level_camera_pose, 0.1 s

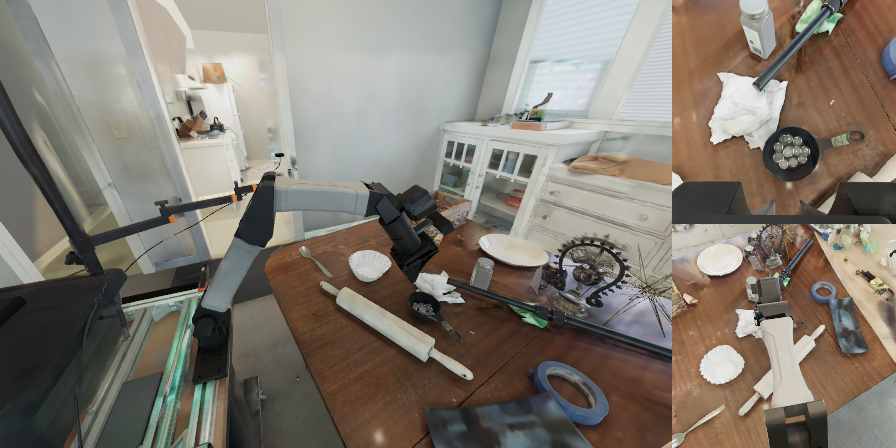R 183 418 483, 55 83 9, 17 0 -99, 22. Camera 555, -1 47 88, 100 3 0
R546604371555583509517500401022

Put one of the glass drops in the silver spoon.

R548608370552585506512500401027
